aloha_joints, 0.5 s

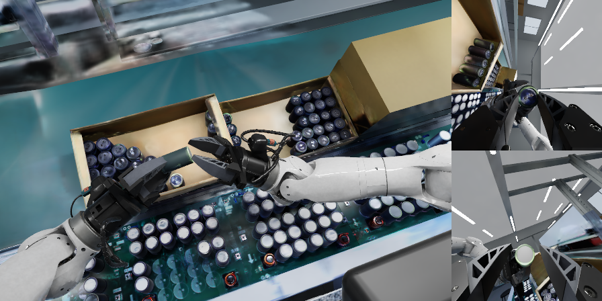R joints -51 -55 3 -93 90 -43 36, 360 110 329, 30 79 54, 90 -5 -43, 51. L joints 152 11 -104 -107 -144 29 -58, 356 172 319, 43 -90 11, 6 15 99, 35. Camera 98 129 834, 44 -14 -89, -31 -95 0
[2.659, 0.186, -1.823, -1.865, -2.517, 0.504, -1.016, 0.39, -0.882, -0.958, 0.058, -1.623, 1.576, -0.747, 0.636, 0.57]

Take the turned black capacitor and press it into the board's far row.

[2.659, 0.187, -1.823, -1.865, -2.517, 0.503, -1.017, 0.00, -0.885, -1.004, 0.056, -1.594, 1.564, -0.748, 0.622, 0.00]
